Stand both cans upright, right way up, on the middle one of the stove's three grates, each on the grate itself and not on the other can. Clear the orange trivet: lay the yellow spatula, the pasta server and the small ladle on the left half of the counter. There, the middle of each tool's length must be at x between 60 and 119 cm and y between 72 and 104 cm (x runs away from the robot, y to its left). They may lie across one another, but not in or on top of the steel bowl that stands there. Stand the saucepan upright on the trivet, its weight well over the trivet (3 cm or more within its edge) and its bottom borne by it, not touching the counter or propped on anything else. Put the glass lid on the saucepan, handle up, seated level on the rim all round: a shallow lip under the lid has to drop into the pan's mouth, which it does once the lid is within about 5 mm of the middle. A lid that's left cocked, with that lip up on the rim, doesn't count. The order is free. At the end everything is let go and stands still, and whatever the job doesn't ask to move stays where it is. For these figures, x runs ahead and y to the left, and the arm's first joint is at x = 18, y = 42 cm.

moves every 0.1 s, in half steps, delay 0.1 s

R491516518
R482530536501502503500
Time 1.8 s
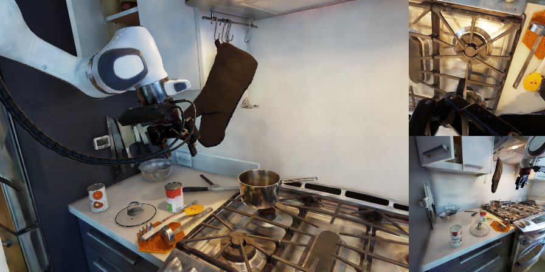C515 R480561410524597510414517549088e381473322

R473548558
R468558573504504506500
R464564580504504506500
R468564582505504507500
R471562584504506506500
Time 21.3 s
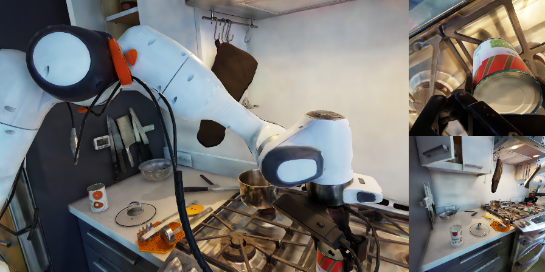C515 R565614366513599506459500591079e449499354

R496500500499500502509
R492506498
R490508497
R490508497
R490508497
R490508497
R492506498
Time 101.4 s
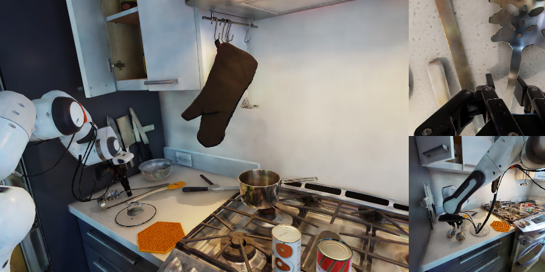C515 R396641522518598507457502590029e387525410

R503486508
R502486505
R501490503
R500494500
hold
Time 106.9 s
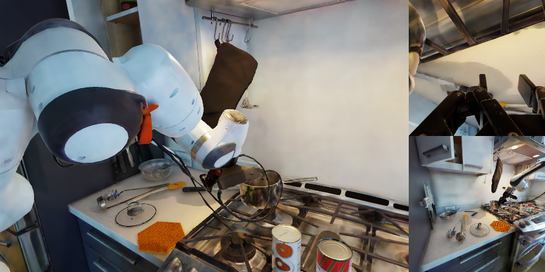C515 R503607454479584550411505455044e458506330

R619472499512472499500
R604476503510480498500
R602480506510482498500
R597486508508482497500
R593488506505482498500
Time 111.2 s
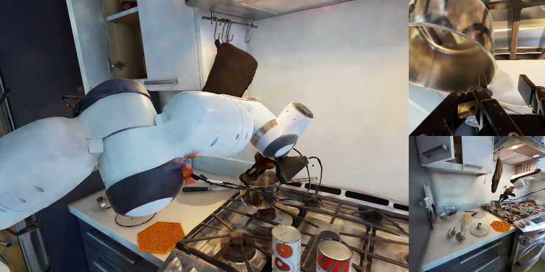C515 R532603453466580549427511432044e469527339

R495544533
R498538535
R503530530504504497500
R505526530504504497500
R506524528504504497500
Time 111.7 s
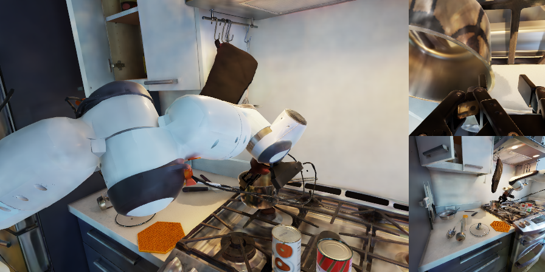C515 R529609455466581548428510431044e469528340

R506526528505504498500
R505528530505504498500
R504528531505504498500
R506524528505504498500
R507520526505504498500
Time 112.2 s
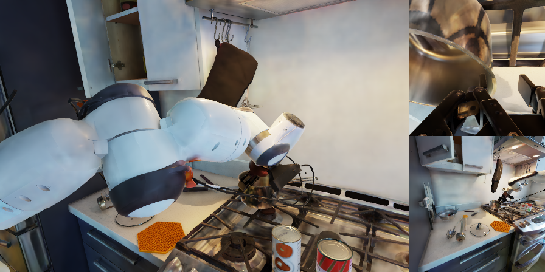C515 R528611457466581548428510431044e469529341

R509516522504504497500
R512512521504504497500
R512512521504504497500
R512512521505504498500
R508512520504504497500
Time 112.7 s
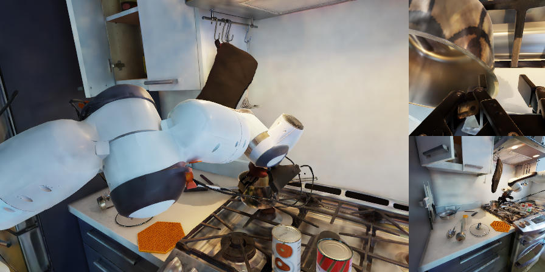C515 R528612458467581548428511432044e470530341

R506508514
R505504507
R505500503
R504496500
R504496500
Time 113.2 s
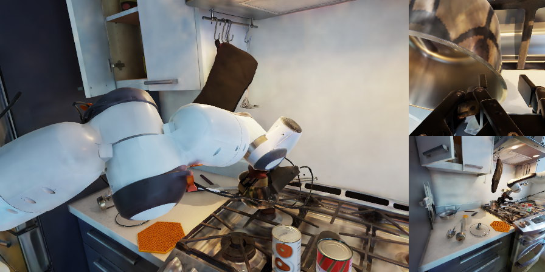C515 R528614460468581550427512433044e470531342

hold
hold
hold
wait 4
R499500497499500502460
R499500497499500502460
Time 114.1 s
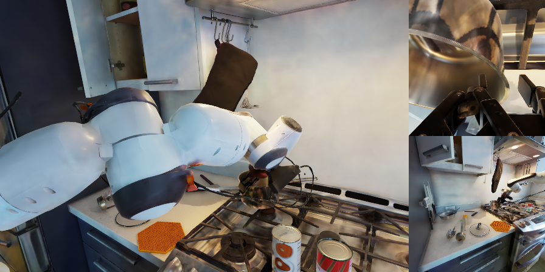C515 R529613460468581550427513433041e470531342

R499500497499500502460
R499500497499500502469
R496500498499500502479
R496500498499500502488
R499500497500500500493
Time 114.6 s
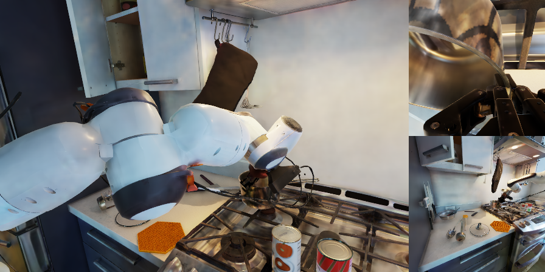C515 R529613460468581550427512433007e470531342

R499500497500500500493
R499500497500500500493
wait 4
R498474499
R496450498
R470440492
R443430489
R423428484
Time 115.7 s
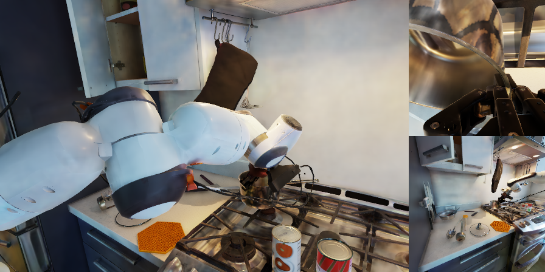C515 R528612460467581549426511433007e469530341

R404436481
R398442480
R394450480504502496493
R415456482504502496493
R416460480505502494493
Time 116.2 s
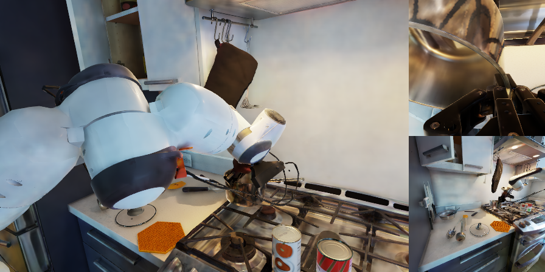C515 R511606456464580548427508432007e466520332

R415460482506504492493
R406458482506504492493
R422460486504504491493
R422462481504504493493
R420466480504504491493
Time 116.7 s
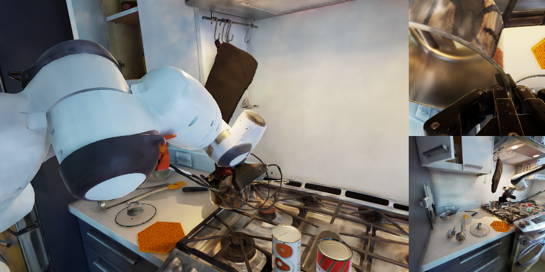C515 R496605452463580548428508431007e462512325

R412466478504504491493
R428468482504504491493
R428472479504504491493
R427476477505506489493
R419476475505506489493
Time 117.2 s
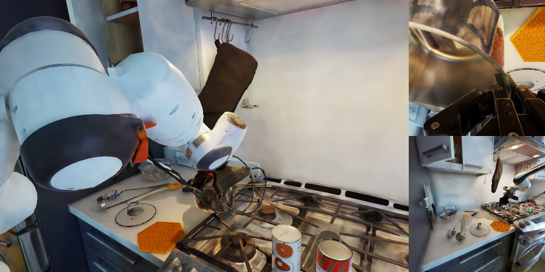C515 R481605448463580548428507431007e457506319

R435476478505504489493
R432480475503504490493
R432484475504504488493
R424486473505506489493
R440486481505506489493
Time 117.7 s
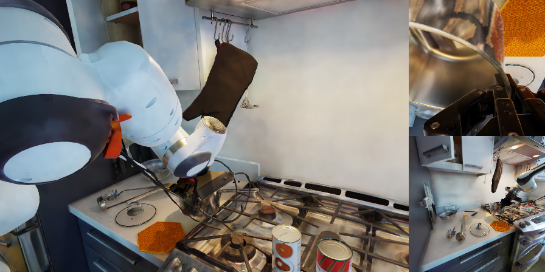C515 R468606442463580547428507431007e452502314

R437488479505504489493
R435490478505504489493
R427490477505504489493
R444488483505504489493
R440490481505504489493
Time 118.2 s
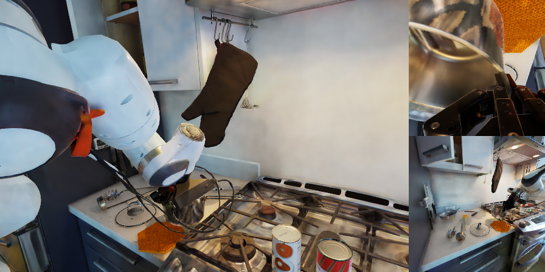C515 R453609435463580547428506431007e446497309

R438490480508506488493
R430492478508506488493
R445490484508504488493
R445496484508504488493
R451500487508504488493
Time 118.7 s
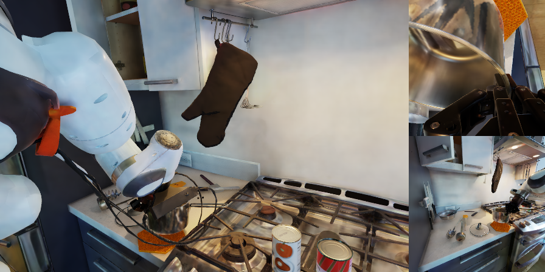C515 R439611429463580547427506432007e442495306

R464498496508504488493
R475508501508502488493
R489514508508502488493
R500510513510502489493
R506512519511500487493
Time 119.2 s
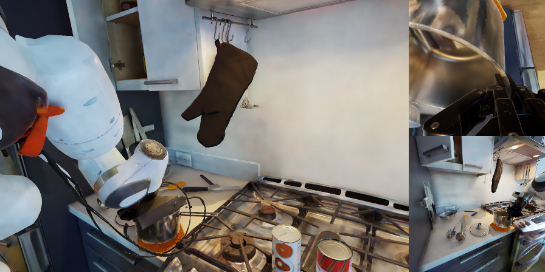C515 R433616425463581546426505433007e441494306

R509510522511500487493
R508510524511498487493
R509508522511496487493
R511506523512496486493
R513508524512496486493
